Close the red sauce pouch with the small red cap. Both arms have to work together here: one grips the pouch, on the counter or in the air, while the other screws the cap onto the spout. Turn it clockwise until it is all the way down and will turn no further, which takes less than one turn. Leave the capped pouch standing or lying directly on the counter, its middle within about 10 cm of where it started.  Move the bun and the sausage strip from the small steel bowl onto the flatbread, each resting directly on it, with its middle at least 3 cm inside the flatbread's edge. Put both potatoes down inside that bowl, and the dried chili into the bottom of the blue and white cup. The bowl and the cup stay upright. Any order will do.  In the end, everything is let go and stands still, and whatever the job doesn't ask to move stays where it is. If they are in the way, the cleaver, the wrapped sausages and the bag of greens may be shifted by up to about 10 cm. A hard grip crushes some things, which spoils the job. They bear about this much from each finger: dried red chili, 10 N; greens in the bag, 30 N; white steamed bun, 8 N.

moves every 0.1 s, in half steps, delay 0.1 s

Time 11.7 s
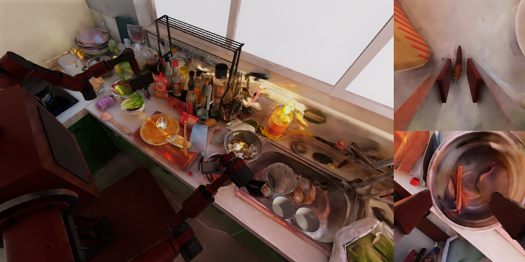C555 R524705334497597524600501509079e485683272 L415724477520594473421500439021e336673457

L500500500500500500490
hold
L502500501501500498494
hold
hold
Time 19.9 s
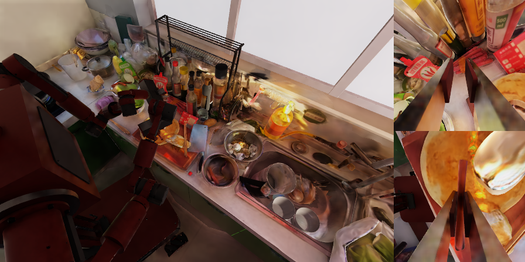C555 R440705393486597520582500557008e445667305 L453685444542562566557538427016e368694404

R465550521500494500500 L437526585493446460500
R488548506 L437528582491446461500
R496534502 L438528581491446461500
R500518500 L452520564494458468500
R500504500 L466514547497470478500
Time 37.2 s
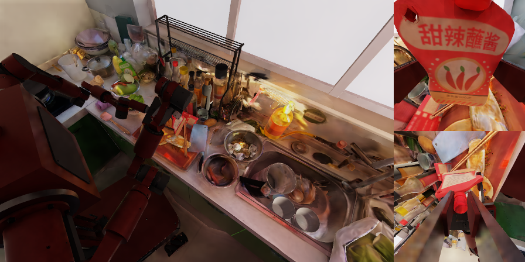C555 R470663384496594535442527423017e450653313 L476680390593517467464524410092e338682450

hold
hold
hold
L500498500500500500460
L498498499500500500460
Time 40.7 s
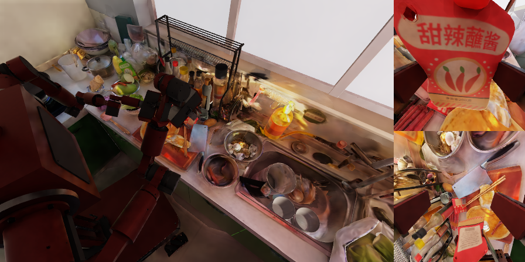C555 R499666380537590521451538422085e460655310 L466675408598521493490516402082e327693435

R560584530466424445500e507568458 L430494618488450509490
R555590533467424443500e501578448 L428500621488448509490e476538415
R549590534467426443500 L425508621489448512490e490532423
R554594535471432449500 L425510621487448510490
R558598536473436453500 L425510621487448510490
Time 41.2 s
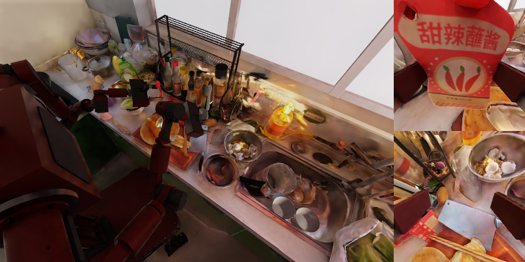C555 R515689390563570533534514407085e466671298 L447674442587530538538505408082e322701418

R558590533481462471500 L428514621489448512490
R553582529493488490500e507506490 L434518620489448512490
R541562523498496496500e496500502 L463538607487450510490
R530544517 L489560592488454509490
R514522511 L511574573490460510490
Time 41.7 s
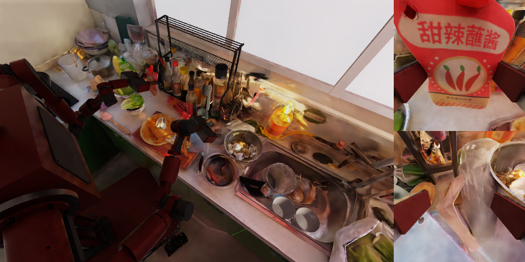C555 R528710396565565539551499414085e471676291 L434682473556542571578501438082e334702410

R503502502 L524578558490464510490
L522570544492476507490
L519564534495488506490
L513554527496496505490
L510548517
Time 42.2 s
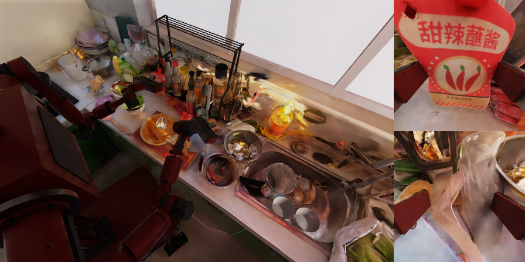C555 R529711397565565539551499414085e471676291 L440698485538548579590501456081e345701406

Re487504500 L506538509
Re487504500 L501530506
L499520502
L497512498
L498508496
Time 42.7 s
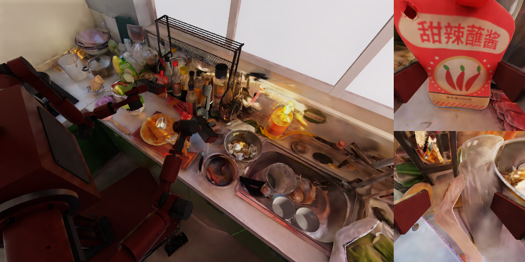C555 R529710397566564539551499414085e470676292 L441703487539548579590501455081e345701407

L498508496
L498506499
hold
hold
hold
R512516507500500500507 L500500500500500500514
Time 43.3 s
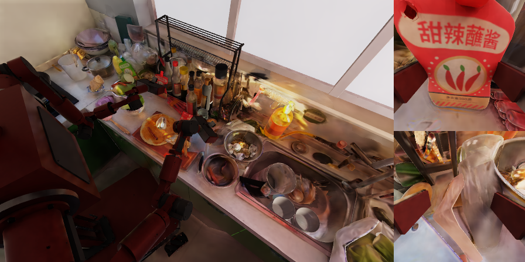C555 R529710397566564539551500414085e470675292 L441703487539548578589501455081e345702406

R529534511500500500507 L500500497500500500512
R530532513 L492490484500500500506
R526528512 L484482468
R520524513 L480466460
R520520513 L479452455
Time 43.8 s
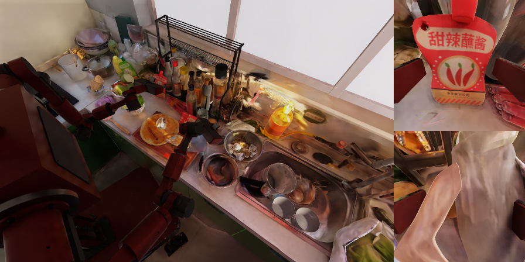C555 R536719400566565539551499414091e472673294 L437699483538548579589502455094e345702403

R517516510 L479440455
R514514508 L479434455
R511512508e492490511 L483444463
R511512506e490492510 L487458470
R503508502 L494478485
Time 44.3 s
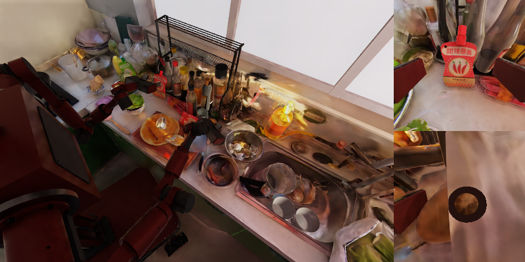C555 R540722402566564539552499414091e472669297 L432684472538549579589502455094e348702399

L500496497
hold
hold
R500500500500500500460
R500500500500500500460
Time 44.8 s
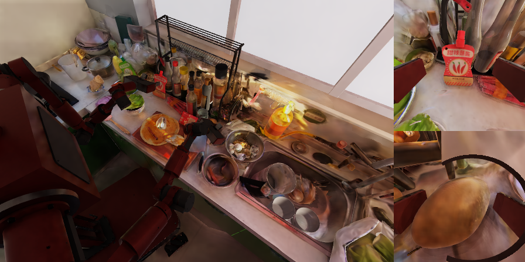C555 R540723402566564539552499414071e472669298 L432684471538549579589502455094e349702398

R500500500500500500466
R500500500500500500466
R500500500500500500466
R498472503
R495444506
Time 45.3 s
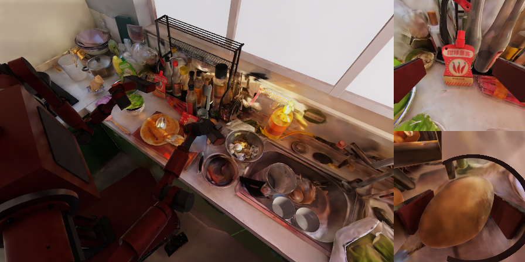C555 R539721402566565538551499414071e471669297 L432684471538549579589502455094e349702398

R475426507
R455418504
R443418476500488500490
R439420445500478500490
R451440409502472501490e482582417
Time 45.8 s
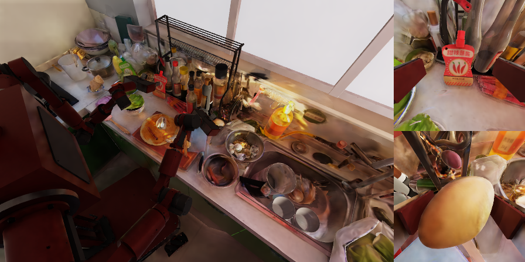C555 R527698399562564545559499419071e470675290 L432684471538549579589502455094e349702398

R460450389502464501490e494582401
R488474372502464501490
R514496364500464500490
R527506359500464500490
R530512358500464500490
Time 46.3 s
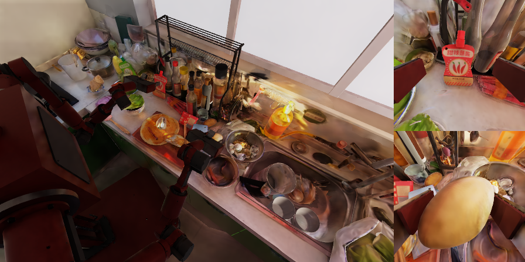C555 R524691365541564565584500446071e475692259 L432684471538549579589502455094e349702398

R531516357499464502490
R531514357499464502490
R530538385500470500490
R527562416500476500490e496502395
R518574466499488502490
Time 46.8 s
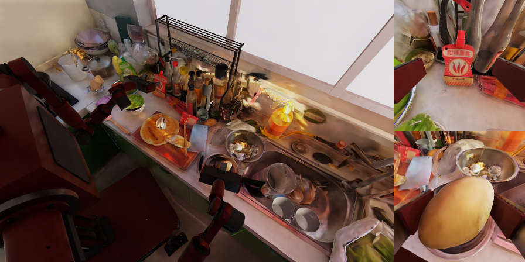C555 R532700333519564574597499476071e484696226 L432684471538549579589502455094e349702398

R510580507
R505570521
R505560521
R503544517
R500530513
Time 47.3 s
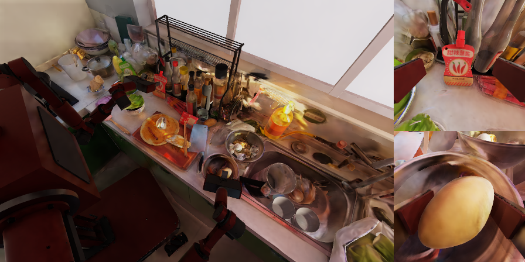C555 R535717336519565574597500475071e479698222 L432684471538549579589502455094e349702398

R500514507
hold
hold
hold
R501500498500498500514
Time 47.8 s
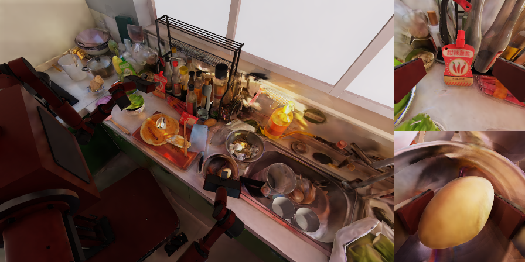C555 R535719337519565574597500475071e479698222 L432684471538549579589502455094e349702398

R501500498500500500509
R496472485
R493444472
R488426486500504500500
R482414501500508500500
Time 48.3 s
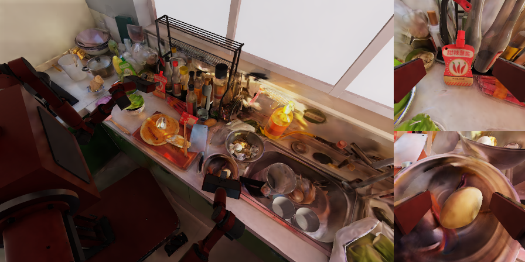C555 R533709334520565573597501474080e479698225 L432684471538549579589502455094e349702398

R471428553503518502500
R462448601505528504500
R455466621504528505500
R454478626504528505500
R454488630504530505500
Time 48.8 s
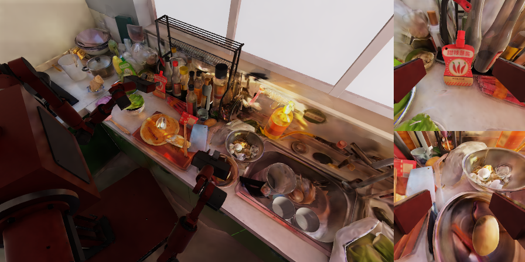C555 R523696357535564569587506451080e473696250 L432684471538549579589502455094e349702398

R454494630504530505500
R452496629504528505500
R452496629504528505500
R460506625502526504500
R471516620502522504500
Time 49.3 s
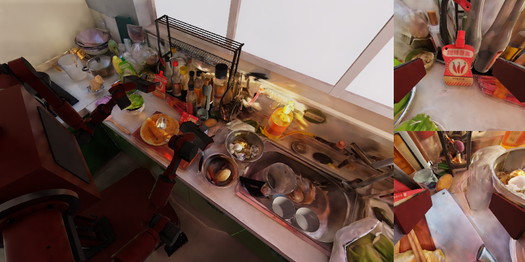C555 R512697392550564558568512428080e459688280 L432684471538549579589502455094e349702398

R498536590500512503500
R522556561
R527552537
R522540524
R512520511
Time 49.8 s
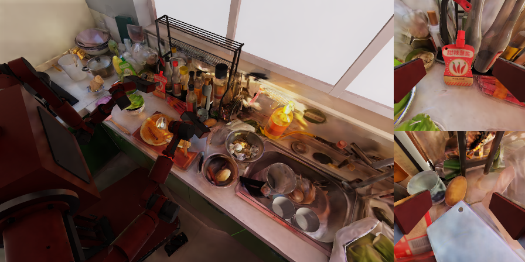C555 R515709408552565555564513424080e458679293 L432684471538549579589502455094e349702398

R504504501
hold
hold
hold
R500500500500502500481
R500500500500502500481
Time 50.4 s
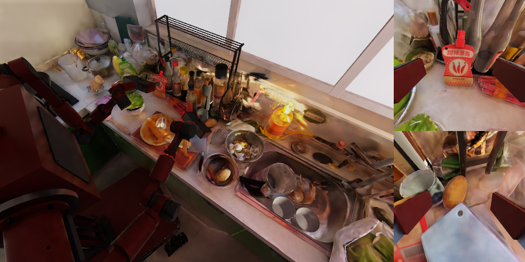C555 R516710408553565555563513424066e459678293 L432684471538549579589502455094e349702398

R500500500500500500494
hold
hold
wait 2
R509514514503510512500
R519526529504518525500
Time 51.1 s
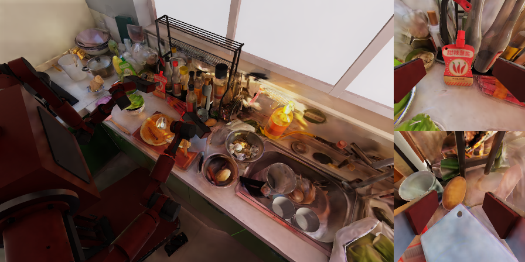C555 R517711409552567553560516422062e460675295 L432684471538549579589502455094e349702398

R519524531503514520500
R519522529503510512500
R516522522501504506500
R514520515
R512518511
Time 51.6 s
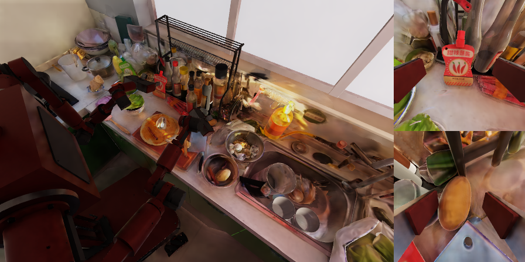C555 R522717416549571551552523418062e465665303 L432684471538549579589502455094e349702398

R510516510
R508512509
R508510509
R504506505
hold
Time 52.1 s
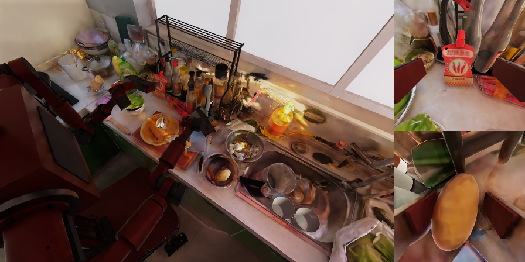C555 R524721418549571550552523417062e467661305 L432684471538549579589502455094e349702398

hold
hold
R500500500500502500474
R500500500500500500474
R499500502500500500486
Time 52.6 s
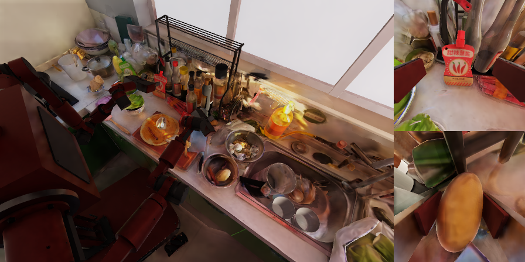C555 R524721418549571551551523417050e467661305 L432684471538549579589502455094e349702398

R500500500500502500486
R503500500500500500486
R501472498
R500444497
R491430488
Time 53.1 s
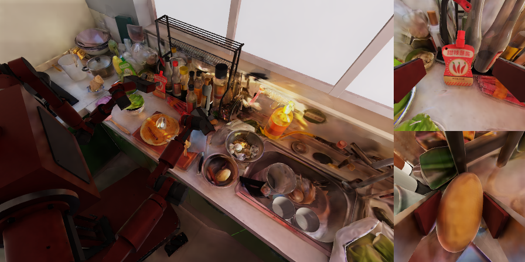C555 R523715418549571551551523418050e466664303 L432684471538549579589502455094e349702398

R483426475
R470430446500494500490
R467432421498488499490
R488448389491468498490e489570437
R509454370486450495490e524564423
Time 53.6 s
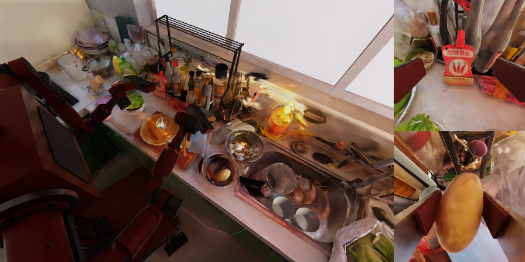C555 R517695401542572556565520426050e465675293 L432684471538549579589502455094e349702398

R519476357486448495490
R518490351488442493490
R519504347485442494490
R517512346485444494490
R516520347485444494490
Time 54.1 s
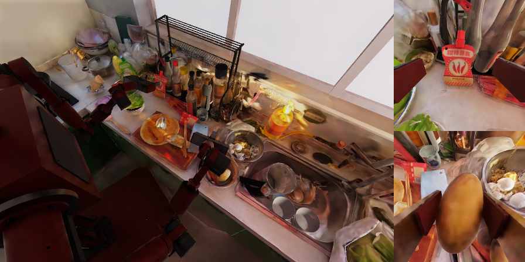C555 R521692361513578561595506471050e478687269 L432684471538549579589502455094e349702398

R515526352485444494490
R513556415491464496490
R508588476496486499490
R499586504497494500490
R499572514
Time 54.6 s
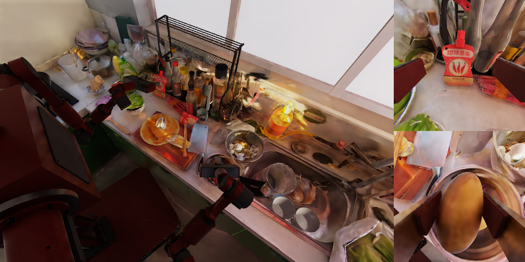C555 R523709342498583556600502500050e486692250 L432684471538549579589502455094e349702398

R499550514
R500536510
R500518507
R500504503
hold
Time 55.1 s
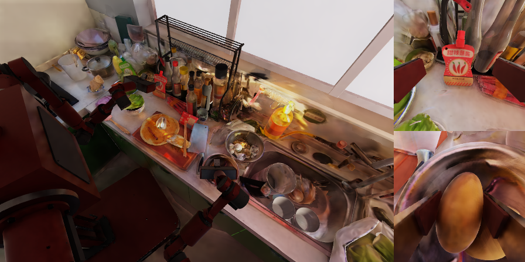C555 R524717344499583556600502499050e482694249 L432684471538549579589502455094e349702398

hold
hold
hold
R500500500500500500516
R500500500500500500516
R500474490
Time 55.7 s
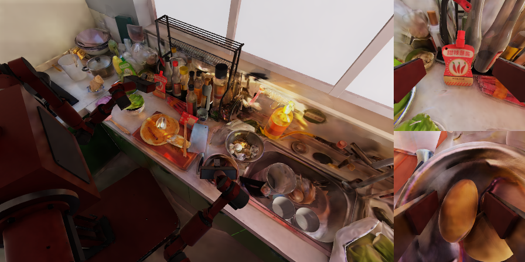C555 R524717344499583556600502499066e483693249 L432684471538549579589502455094e349702398

R500448483
R501434478
R502430477
R503424472
R503420470
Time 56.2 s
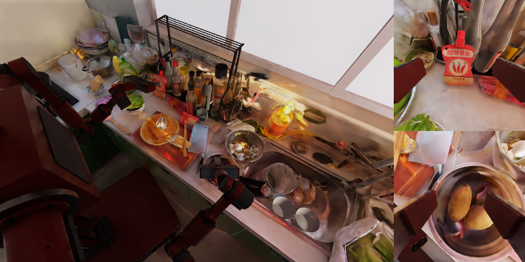C555 R523700338499583556600502500066e488690251 L432684471538549579589502455094e349702398

R503420470
R503422470
R502440477
R502458484
R500478490
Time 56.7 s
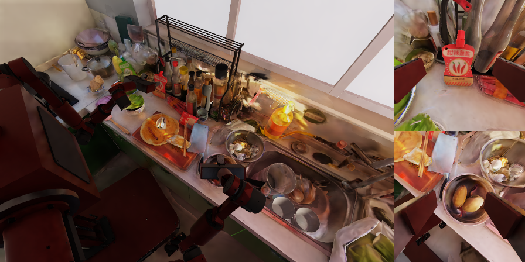C555 R523682332499583556600502500066e496684253 L432684471538549579589502455094e349702398

R500494497
hold
hold
hold
hold
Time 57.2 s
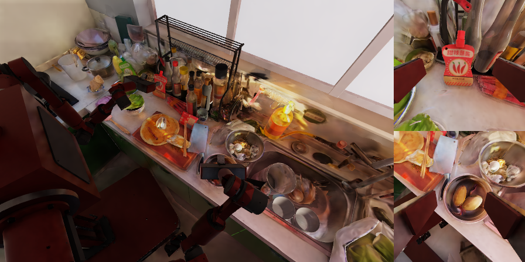C555 R524681331499583556600501500066e497683254 L432684471538549579589502455094e349702398

hold
hold
hold
hold
hold
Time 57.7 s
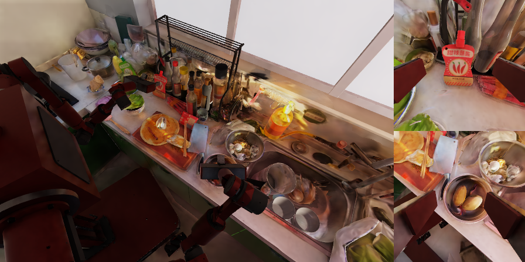C555 R524681331499583556600501500066e497683254 L432684471538549579589502455094e349702398

hold
hold
hold
hold
hold
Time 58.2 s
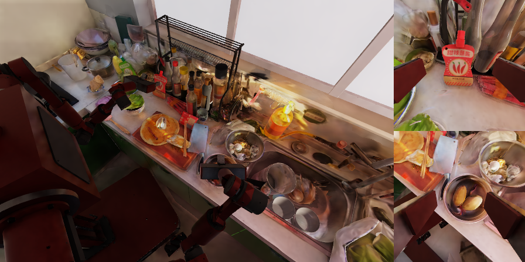C555 R524681331499583556600501500066e497683254 L432684471538549579589502455094e349702398

done
